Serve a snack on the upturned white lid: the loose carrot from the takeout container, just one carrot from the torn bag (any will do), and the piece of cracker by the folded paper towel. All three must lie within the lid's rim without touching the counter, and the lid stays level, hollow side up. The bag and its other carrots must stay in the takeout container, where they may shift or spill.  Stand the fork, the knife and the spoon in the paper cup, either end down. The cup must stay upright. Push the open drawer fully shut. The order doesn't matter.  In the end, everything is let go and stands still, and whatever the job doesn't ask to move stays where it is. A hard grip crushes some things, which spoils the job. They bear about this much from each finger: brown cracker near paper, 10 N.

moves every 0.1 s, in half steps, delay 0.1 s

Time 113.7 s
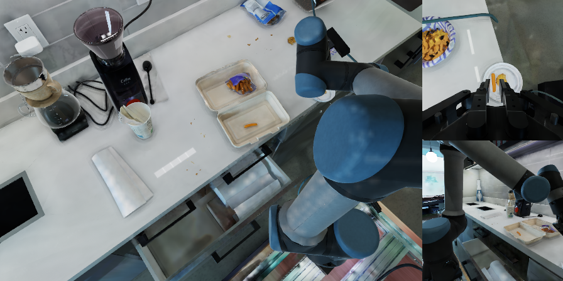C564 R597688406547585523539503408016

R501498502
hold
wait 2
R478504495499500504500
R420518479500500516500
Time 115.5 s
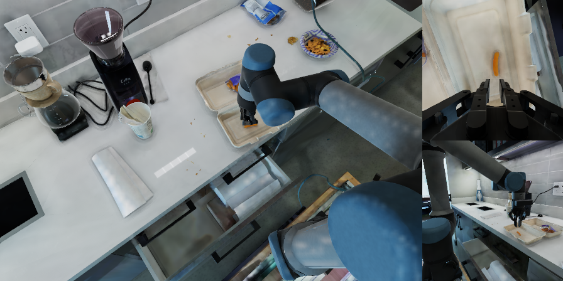C564 R528698365500600500526500403016

R501502498
hold
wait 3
R506508500500500500511
R511514503500500500511
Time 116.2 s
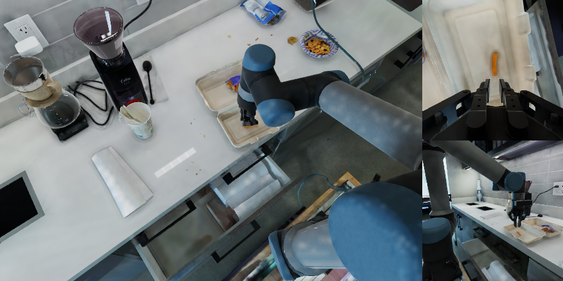C564 R528699365500600500526500403017

R514516505500500500510
R512514505
R511514503
R512514505
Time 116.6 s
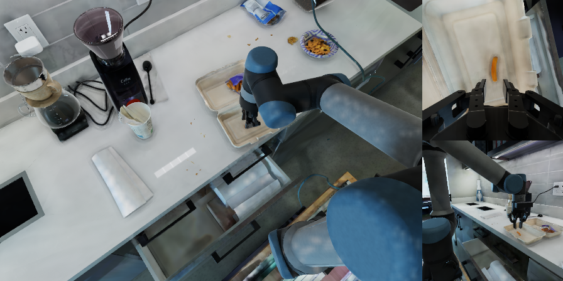C564 R530701365500600500526500403027

R510512506
R509510504
R507510502
R507508502
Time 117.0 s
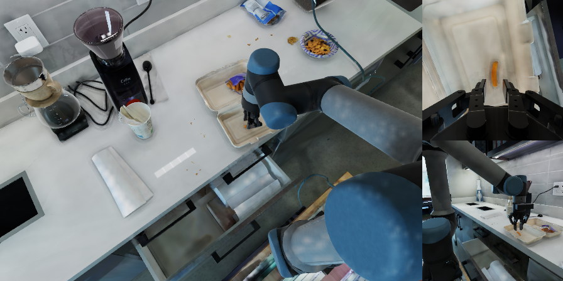C564 R532703366500600500526500403027

R505508505
R505508503
R505508503
R505508503
